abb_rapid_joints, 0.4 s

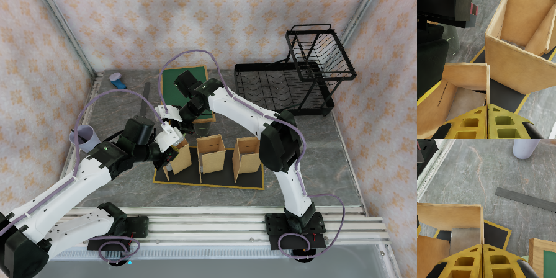R joints 44 124 114 -56 -40 -55, 284 125 174, -23 68 -69, 95 31 -2, 2. L joints -32 59 44 -33 16 16, 213 100 174, 37 -60 -71, -84 -54 1, 2. Camera -131 -2 854, 49 -1 -87, -2 -100 0
T_ROB_R: MoveAbsJ [43.8,124.2,113.7,-55.6,-39.9,-54.8], vmax, fine, tool0;
T_ROB_R: g_MoveTo 2.2;
T_ROB_L: MoveAbsJ [-32.4,58.7,43.8,-32.6,15.8,16.4], vmax, fine, tool0;
T_ROB_L: g_MoveTo 2.1;

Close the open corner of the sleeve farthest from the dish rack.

T_ROB_R: MoveAbsJ [43.8,124.2,113.7,-55.7,-39.9,-54.6], vmax, fine, tool0;
T_ROB_R: g_MoveTo 0.0;
T_ROB_L: MoveAbsJ [-24.4,61.4,45.9,-36.9,26.8,30.4], vmax, fine, tool0;
T_ROB_L: g_MoveTo 0.0;
